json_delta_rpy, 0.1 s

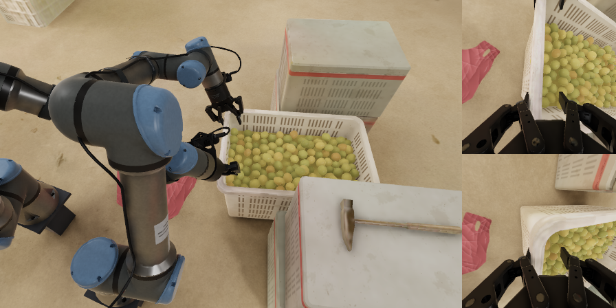R 616 -201 285, -4 -47 -88, 52 -76 39, 57. L 423 -311 289, 51 -10 -86, 52 -76 39, 57. Camera 42 -585 1073, 48 32 -82, 56 -83 0

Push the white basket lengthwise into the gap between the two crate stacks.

{"right": {"position": {"x": 0.7, "y": -1.5, "z": 0.3}, "grip": 0.64}, "left": {"position": {"x": 0.5, "y": -1.3, "z": 0.4}, "grip": 0.64}}
